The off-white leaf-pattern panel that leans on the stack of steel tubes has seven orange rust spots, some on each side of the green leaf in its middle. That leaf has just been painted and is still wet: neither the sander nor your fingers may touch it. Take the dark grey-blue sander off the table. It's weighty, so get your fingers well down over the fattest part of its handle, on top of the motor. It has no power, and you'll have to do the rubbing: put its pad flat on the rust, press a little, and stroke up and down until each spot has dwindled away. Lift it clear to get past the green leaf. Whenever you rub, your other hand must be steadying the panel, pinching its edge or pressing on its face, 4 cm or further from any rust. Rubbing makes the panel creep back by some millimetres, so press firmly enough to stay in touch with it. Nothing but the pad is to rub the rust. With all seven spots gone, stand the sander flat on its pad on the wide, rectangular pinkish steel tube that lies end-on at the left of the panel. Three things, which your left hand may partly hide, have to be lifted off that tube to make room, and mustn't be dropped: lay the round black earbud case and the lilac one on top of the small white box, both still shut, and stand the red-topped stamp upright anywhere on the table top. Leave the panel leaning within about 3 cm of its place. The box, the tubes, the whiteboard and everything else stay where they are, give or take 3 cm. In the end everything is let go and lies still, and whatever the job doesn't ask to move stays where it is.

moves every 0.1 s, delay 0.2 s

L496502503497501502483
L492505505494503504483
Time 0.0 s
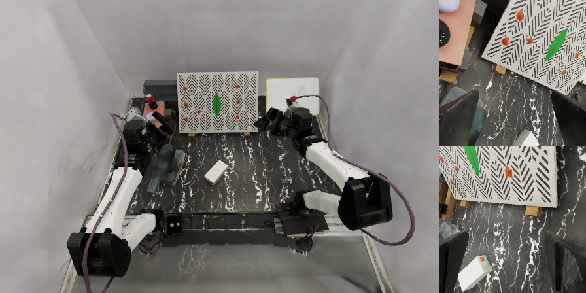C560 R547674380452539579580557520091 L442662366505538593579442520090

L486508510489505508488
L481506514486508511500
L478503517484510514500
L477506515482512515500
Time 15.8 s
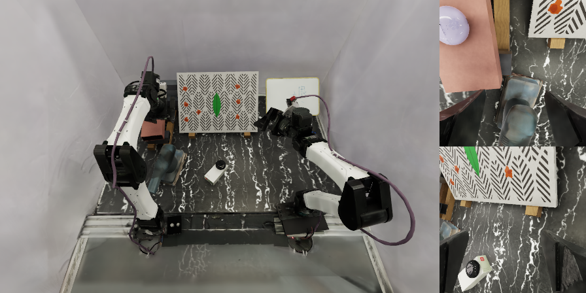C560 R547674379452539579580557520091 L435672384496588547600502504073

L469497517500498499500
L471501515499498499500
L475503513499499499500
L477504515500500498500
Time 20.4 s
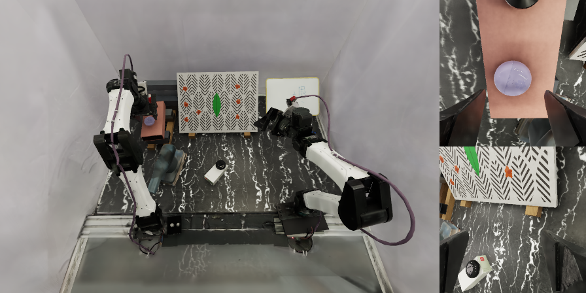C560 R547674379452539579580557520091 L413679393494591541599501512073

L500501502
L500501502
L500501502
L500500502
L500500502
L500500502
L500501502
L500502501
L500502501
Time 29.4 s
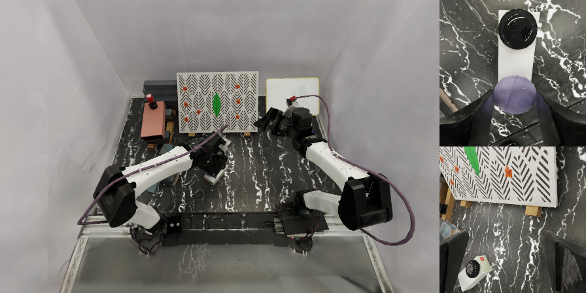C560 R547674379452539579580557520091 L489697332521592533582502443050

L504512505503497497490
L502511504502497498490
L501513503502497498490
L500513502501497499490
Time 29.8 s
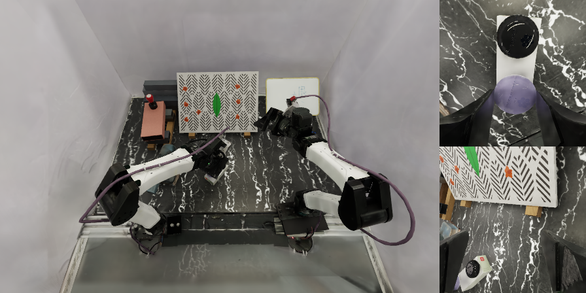C560 R547674379452539579580557520091 L491701333522591534582501443050

L500512502501497499490
L501512502501497499490
L500511502501497498490
L500509501501497499490
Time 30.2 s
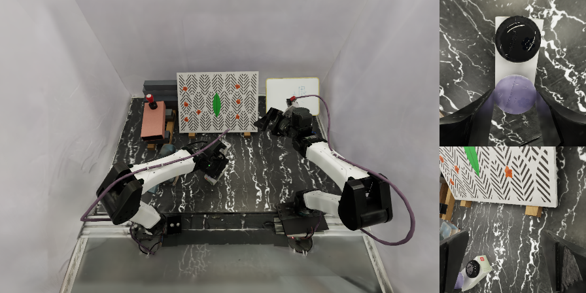C560 R547674379452539579580557520091 L491704333522591534582501443050

L500506501501497499490
L501503501501497499490
L500502501501497499490
L499502501501497499490
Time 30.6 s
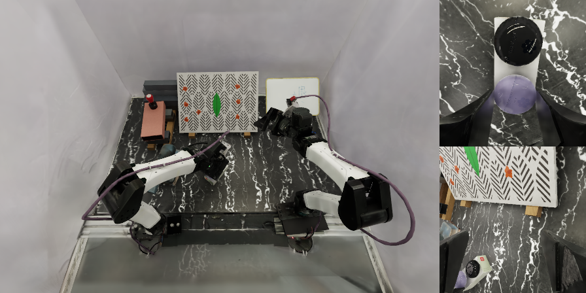C560 R547674379452539579580557520091 L491706333522591534582501443050

L499502501501497499490
L499502500
hold
hold
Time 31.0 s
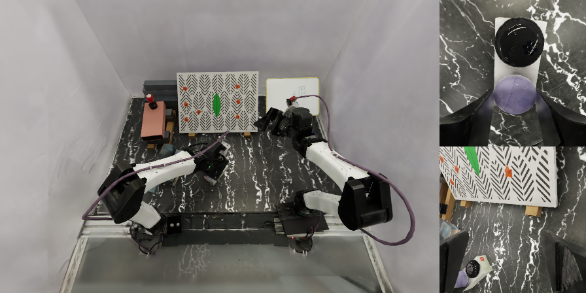C560 R547674379452539579580557520091 L491706333522591535583501445050

hold
hold
hold
hold
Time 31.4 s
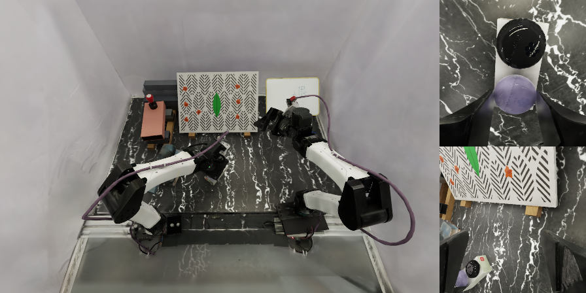C560 R547674379452539579580557520091 L491707333522591536584501446050

L500499499500501500519
L500499499500501500519
L500499500500501500518
hold
hold
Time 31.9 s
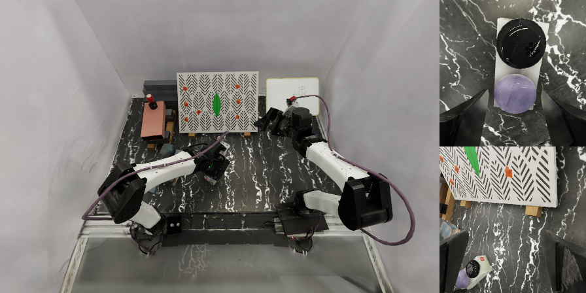C560 R547674379452539579580557520091 L491707333522591536584501446066

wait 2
L500486500501499499500
L500474500503497499500
L498452502505493499500
L496433506507489499500
L484428518509485498500
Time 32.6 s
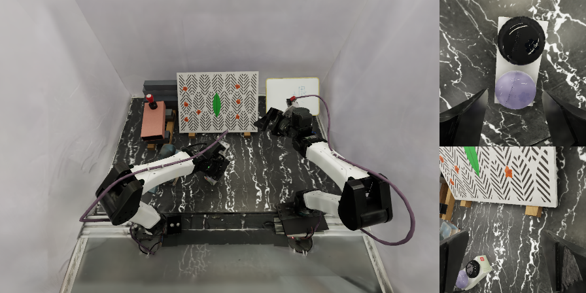C560 R547674379452539579580557520091 L490704333522590537584501446067

L469434525508482499500
L458458527505483502500
L453476530503485503500
L457488530503488503500
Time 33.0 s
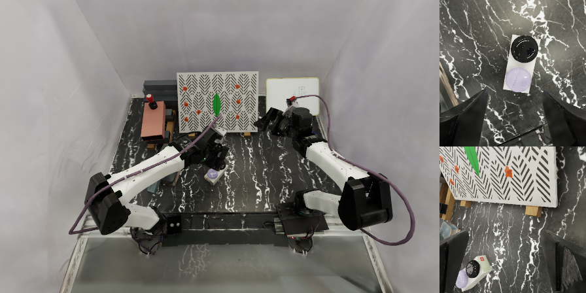C560 R547674379452539579580557520091 L489682339523584549589501455067

L469492523502493503500
L472489525503495502500
L473487528505496500500
L468485534506494499500
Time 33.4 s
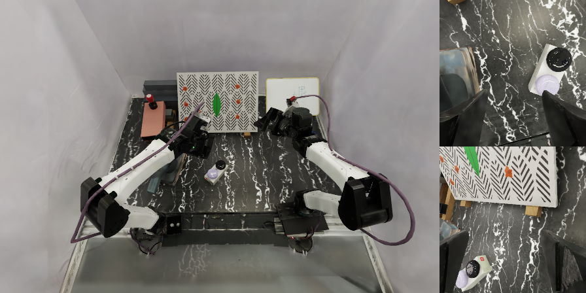C560 R547674379452539579580557520091 L476679347514583554595504469067

L476486529505496499500
L479484531506497498500
L480483534507497498500
L474484540507496497500
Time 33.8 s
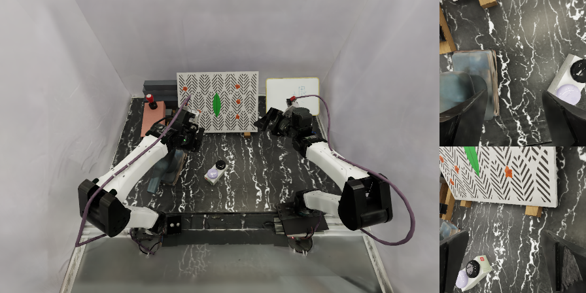C560 R547674379452539579580557520091 L466677354509582557597506476067

L479488535506497498500
L480489536506497498500
L479489537506497498500
L474487542507496498500
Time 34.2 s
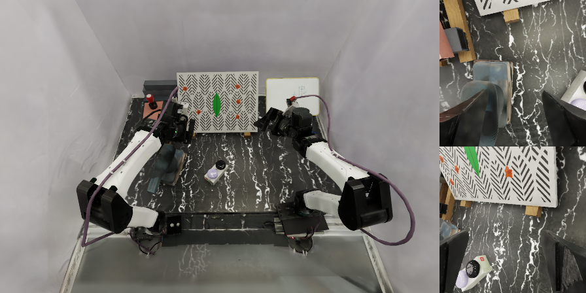C560 R547674379452539579580557520091 L458674361506579561598506483067

L478488537507497498500
L478488536507497498500
L478487537507497498500
L472485543507495498500
